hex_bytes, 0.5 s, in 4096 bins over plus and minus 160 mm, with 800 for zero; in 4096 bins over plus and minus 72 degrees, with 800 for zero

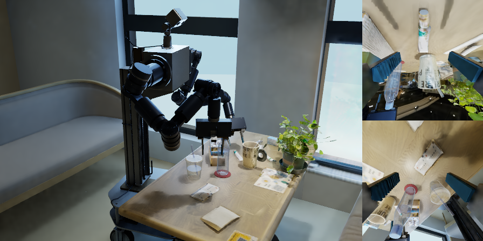R 146 689 1458, -1 100 0, -100 -1 0, 83. L 330 829 1873, 16 71 -69, 98 -1 21, 82. Base. Camera 899, 0 34 94, 100 0 0

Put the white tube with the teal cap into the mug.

80080080080080080019C94E7FD9568087FC80A8FF800800800
